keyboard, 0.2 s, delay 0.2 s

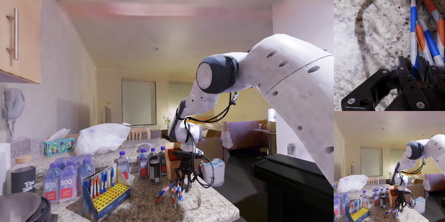R 90 399 658, -16 91 -38, -92 0 39, 23. Camera 417, 0 -1 100, 100 2 0

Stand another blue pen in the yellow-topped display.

> a1 r1 x23
